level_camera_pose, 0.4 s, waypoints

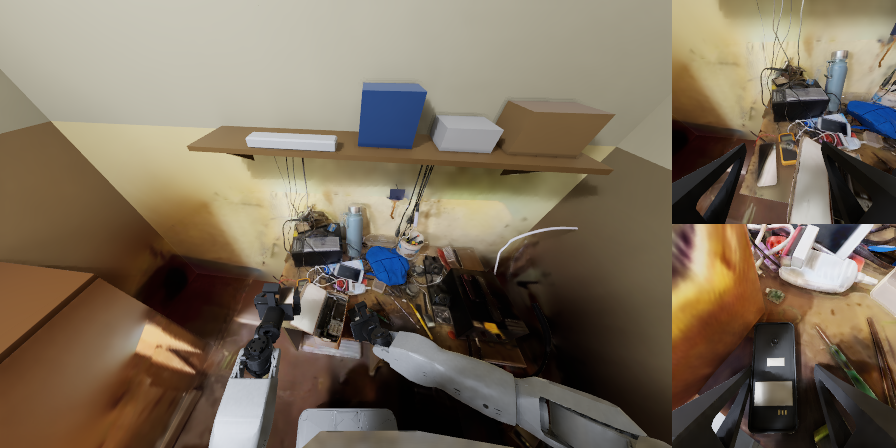R 107 880 293, -23 78 58, 92 -1 39, 72. L -177 605 298, 2 34 94, 100 0 -2, 89. Base. Camera 895, 0 70 72, 100 0 0
R527720323477578558592499539072 L456651325502534594600500498089 B500500500

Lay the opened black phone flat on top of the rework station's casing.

R526720323477578558592499539033
